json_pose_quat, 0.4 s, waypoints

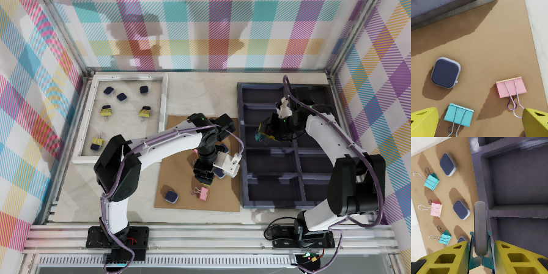R 331 -195 140, 27 49 -83, -17 -82 -54, 19. L 199 -10 110, -13 -17 -98, -92 38 6, 70. Camera -167 10 960, 51 0 -86, 0 -100 -1
{"right": {"position": [0.331, -0.195, 0.140], "rotation": [0.271, -0.949, 0.122, -0.109], "gripper": 0.019}, "left": {"position": [0.199, -0.010, 0.110], "rotation": [0.102, 0.556, -0.824, 0.033], "gripper": 0.070}}

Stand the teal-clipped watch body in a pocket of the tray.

{"right": {"position": [0.411, -0.334, 0.127], "rotation": [-0.022, -0.896, 0.411, -0.168], "gripper": 0.007}, "left": {"position": [0.152, 0.005, 0.079], "rotation": [-0.105, 0.649, -0.749, -0.085]}}
